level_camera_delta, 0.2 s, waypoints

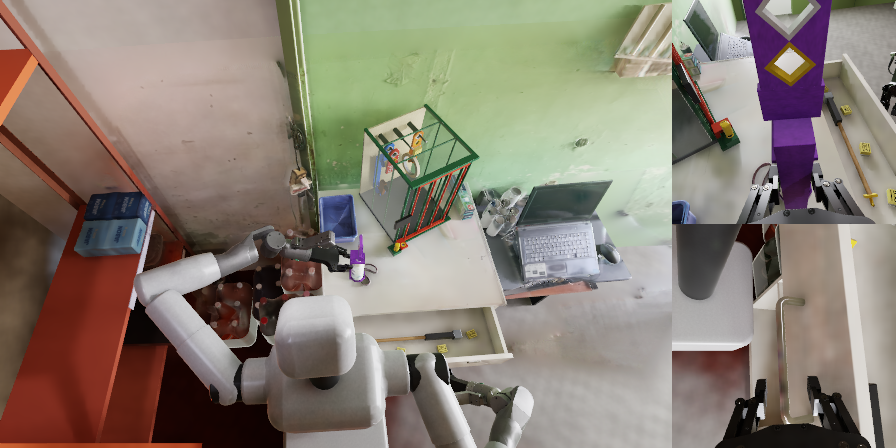R 312 1302 184, -60 72 35, -6 -47 88, 38. L 31 1040 496, 91 42 -2, -2 1 -100, 30. Camera 1241, -1 85 52, 100 1 0

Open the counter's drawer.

R507490497500500500502 L500500500500500500470
